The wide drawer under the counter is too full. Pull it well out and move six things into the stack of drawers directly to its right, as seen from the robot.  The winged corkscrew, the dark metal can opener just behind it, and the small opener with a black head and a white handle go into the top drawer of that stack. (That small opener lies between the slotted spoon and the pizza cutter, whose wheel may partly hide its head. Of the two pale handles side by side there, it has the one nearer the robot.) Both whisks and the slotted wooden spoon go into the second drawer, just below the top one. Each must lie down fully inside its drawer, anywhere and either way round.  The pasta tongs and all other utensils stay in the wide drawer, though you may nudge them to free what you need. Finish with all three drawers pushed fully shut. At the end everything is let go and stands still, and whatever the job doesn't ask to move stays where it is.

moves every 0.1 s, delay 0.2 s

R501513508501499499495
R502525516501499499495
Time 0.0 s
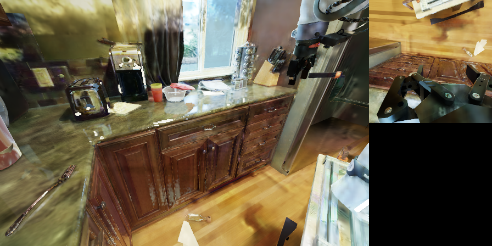C529 R624540406515599507415517450088e663459293

R503537524502499498500
R505533523501499497500
R507535525501499497494
R507536527502499496494
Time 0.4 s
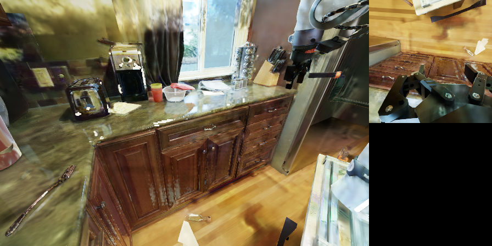C529 R623547410515598508416517449083e661457296

R507539530503499496500
R507533525502500497500
R506534525502500497495
R506535527502500497495
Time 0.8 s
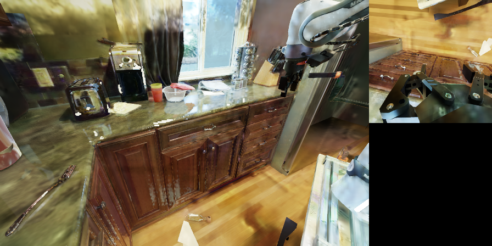C529 R624556415517598509417520448077e657454303

R507539530503499497500
R507533525502500497500
R507535526502500497495
R506536528502500496495
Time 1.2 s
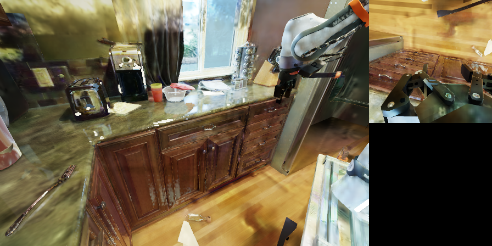C529 R625566422519598511418522447072e652452313

R506538531503499496500
R506531528502499497500
R506533530502500497494
R506534533503500496494
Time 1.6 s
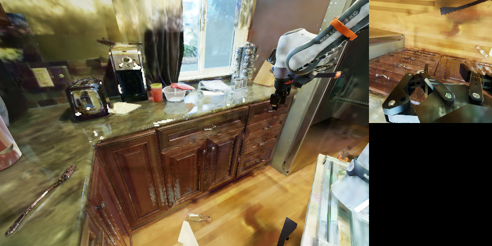C529 R626578427521597513420525446067e646451325

R506538536503499496500
R505532531503499497500
R505534532502500497495
R506535534503500497495
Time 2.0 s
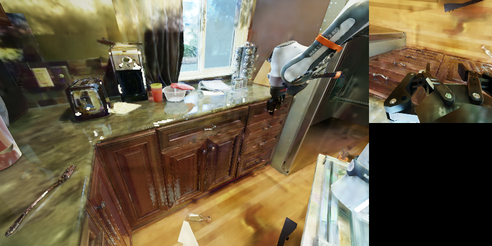C529 R627588434523596515421527445061e641452337

R506539537503499496500
R505533532503499497500
R506535532503499496495
R506536534504499496495
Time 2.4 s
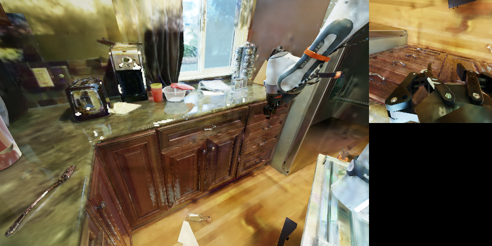C529 R628597439525595516422530445055e636454348

R507539537504498496500
R505530530503499497500
R506532531504498496500
R507534533505497495500
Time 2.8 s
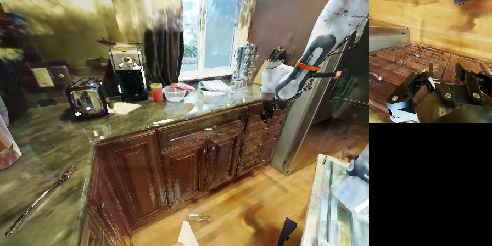C529 R629607446527594519424533444050e632460359

R508534534506497495500
R510538536506496493493
R511540538507495492493
R509535535507495493495
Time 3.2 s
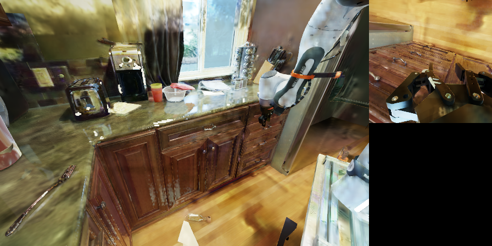C529 R632617453531592523427539443049e626468370

R511536536508494492500
R514536537510493490500
R512528533509494491500
R514529534510493490494
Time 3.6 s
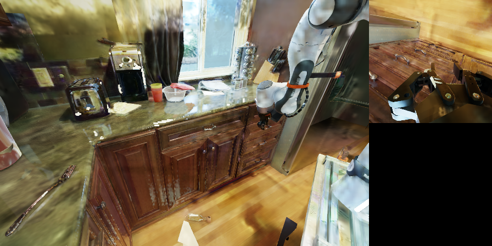C529 R636627460537588530434547442043e617478378

R517530536511491488494
R513522531509493490500
R517524531510491488500
R519524533512489487500
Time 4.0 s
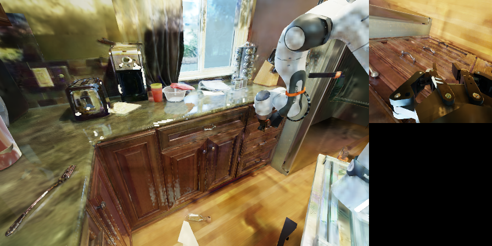C529 R641634465543582538441557443037e607488382

R526524535515487484500
R529525537516486482500
R530526538517486482500
R528526536517486482500
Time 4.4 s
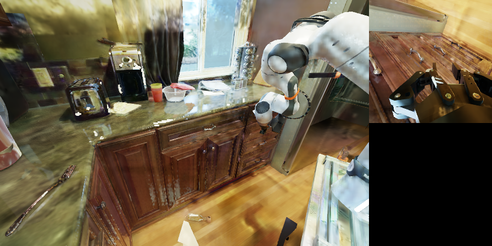C529 R650640472551568553459573445037e596505384

R527526534516486483495
R527526533516485483495
R518520525511489489500
R516520524510490490500
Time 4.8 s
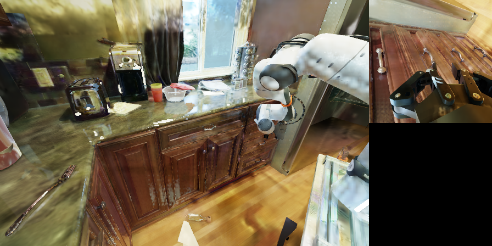C529 R660646480554547569483587454032e592519386

R515517523510490490500
R514515524510490490500
R510514518507493494500
R509514516506494495500
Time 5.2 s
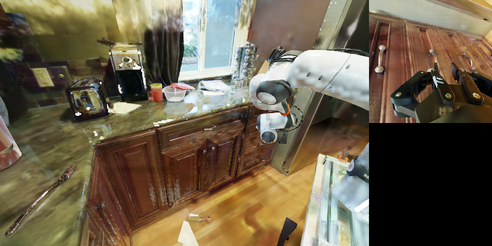C529 R665650485553533578498593462032e592531387

R507511516505494496500
R507509515506495496500
R507509514505495496500e516514510
R507509512505495497500e517511511
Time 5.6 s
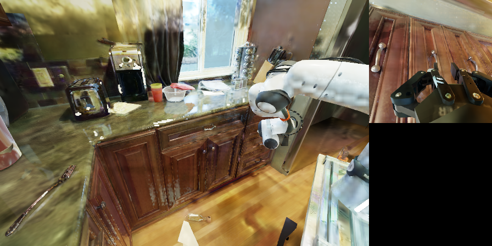C529 R668652487551526582506594467032e593538388

R507509511504496497500
R508508512504496497500
R506507512503496497500
R502506510502497498500e515505509
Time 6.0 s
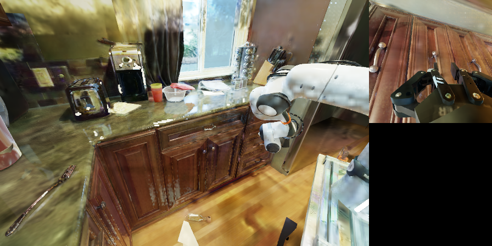C529 R671654489549520585510595471032e595542389

R500505508e513501508
R499504507
R499502506
R498501506
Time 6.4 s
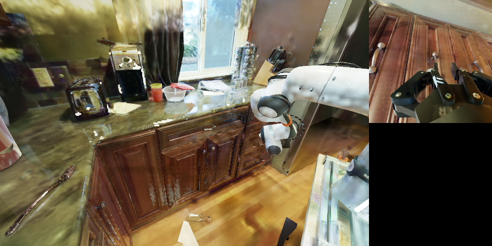C529 R672655490547518586512596473032e597544390

R499501505
R500500503
hold
hold
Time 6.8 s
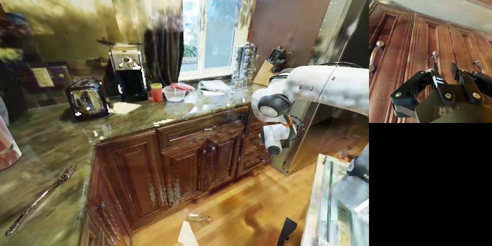C529 R672656491547518587513596474032e598544391

R499499499
R499498498
R499499498
R500499498
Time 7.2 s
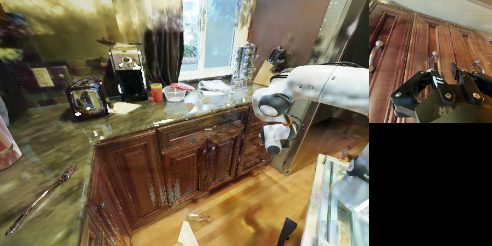C529 R671656492547518587513596474032e599544391

R501499498
R502499498
R502499498
R501499498
R500499498
hold
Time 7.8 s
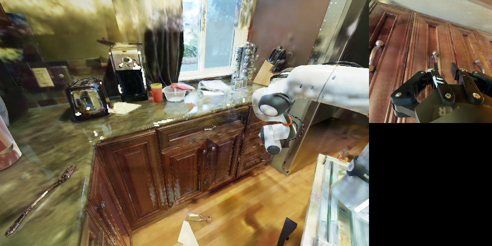C529 R672656491547518587513596473032e599544391

hold
hold
hold
hold
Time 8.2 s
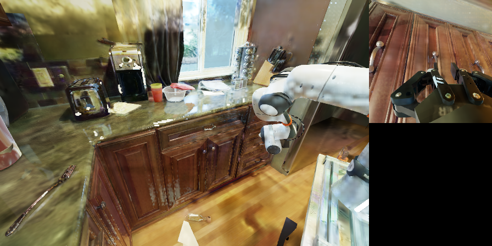C529 R672656491547518586512596473032e599543392

R503502514
R507503529
R508504530
R513507540e536510518
R515512545e544514520
R513514538
R510514530
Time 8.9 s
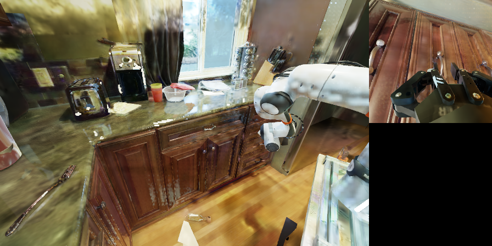C529 R674654500547516587514596475032e605543395

R505515521
R499516514e519510506
R496517509e516509505
R497516506
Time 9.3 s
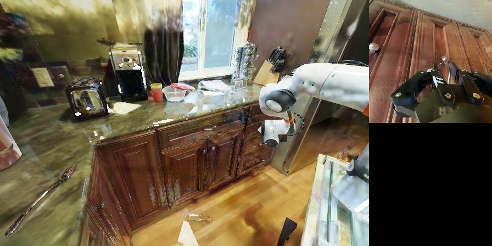C529 R677654507548516586513596475032e613544398

R499511505
R500509504
R499508504
R499508503500499500468e511503503
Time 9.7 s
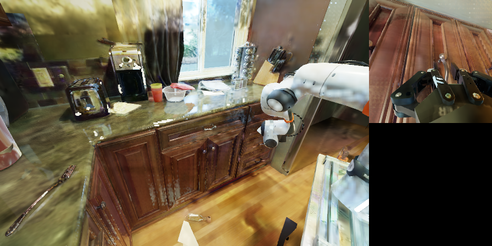C529 R677656508547518586513596473032e615544399

R500507502500499499468e510503503
R502505501500500500471
R502503500500500500481
R499501497499500500491
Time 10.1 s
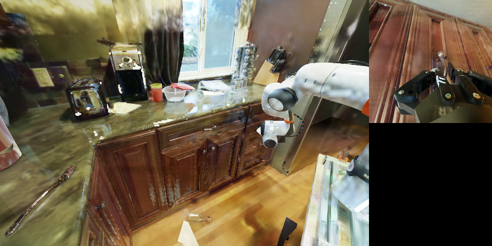C529 R676657509547517587513596474009e617544400

R499501498499500500491
R499501498499500500491
R499501498
R499501498
R499501498
R499501498
R502501490
R506501482
R513501469499501499491
R520500455498502499491
R522500450498503499491e491482499
R526500443497504498491e491480499
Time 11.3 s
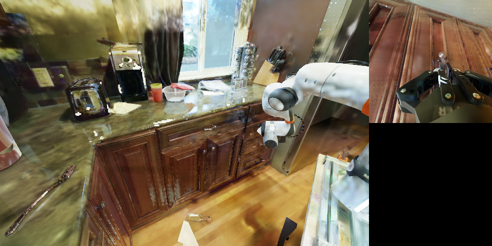C529 R677657508547516587513596475009e617544400

R528500438496505498491
R529500437496506498491
R530500434496507498491
R531500433495507498491
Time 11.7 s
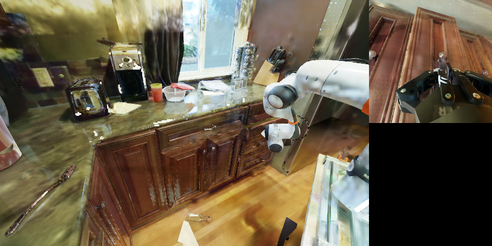C529 R682657496549515586514596475009e616541400

R530500434495507498491
R531500432495507498491
R531500431496508497491e495488499
R531500432496508497491e496489499
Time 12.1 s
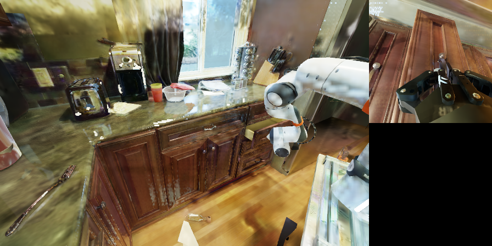C529 R689657484552516584515595473010e614539399

R531500432496508497491
R531500431496509498491
R530500433496509498491
R526500441496508499491
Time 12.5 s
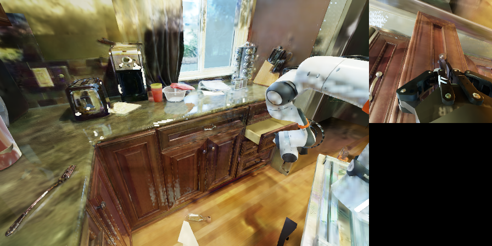C529 R694657473554515583517594472010e613538399

R522500449497507499491
R517500460497506500491
R513500468497505500491
R510500474498505500491
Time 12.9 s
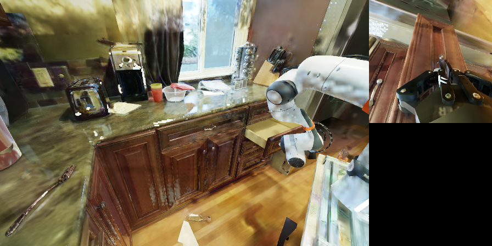C529 R700656462557515581517594470010e613537399

R509500477498504500491
R508500478498504500491
R508500478498504500491
R505500484498504500491
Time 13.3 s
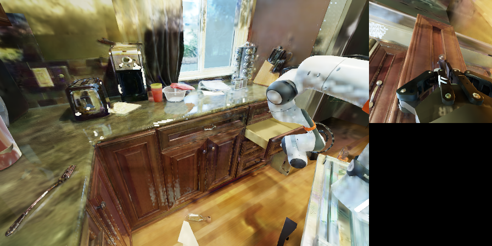C529 R700656460557516580517594470010e613537399

R502500490498504500491e501494501
R502500490498504500527e501494501
R502500490498504500527
R502500490498504500526
R504497493499504500516
R506494494500504500506
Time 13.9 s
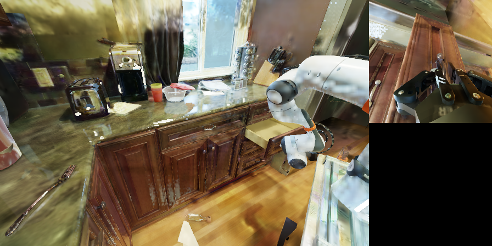C529 R699658459558517580517593468030e614537399

R505493496500503500500
R503494497
R502495497
R501496498
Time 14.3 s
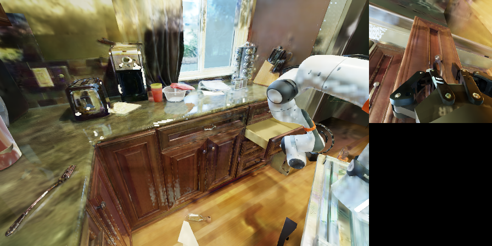C529 R700658459560517578516593468036e614537399

R501497499
R500499500
hold
R487499492503502500500
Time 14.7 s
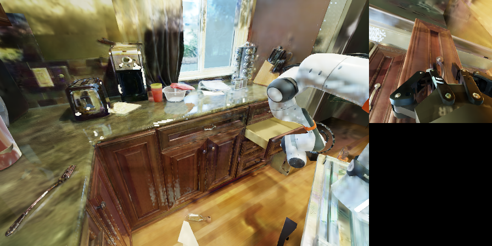C529 R701657458561517578515593467036e614535399

R475499484506504501500
R468499481507504501500
R459497477509504501500
R458495475510504501500
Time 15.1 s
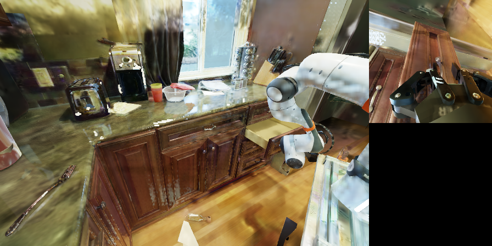C529 R697657455564516575512595470036e612535399

R463494477510504501500
R463493476511504502500
R463492476512505502500
R467493478511504502500
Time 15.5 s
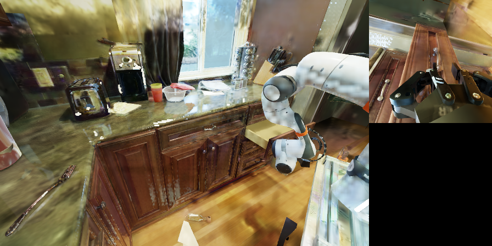C529 R687657448568511572510596476036e607535397

R480471489508502502500
R495449500506500501500
R507428507505499501500
R512416510504499501500
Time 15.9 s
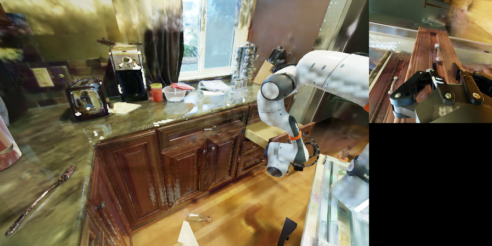C529 R678653443571507570508598482036e603530394

R511414511502498502500
R508416510501497503500
R506419509499497503500
R505420509499496502500
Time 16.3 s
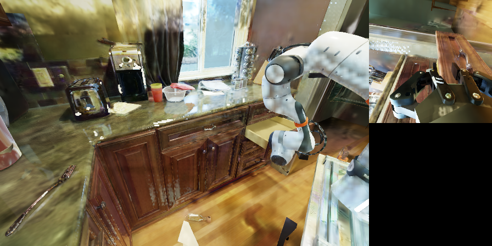C529 R683629447572503569509599487036e604512392

R500443506498496502500
R497466502498497502500
R494486501499497501500
R493496502499496500500
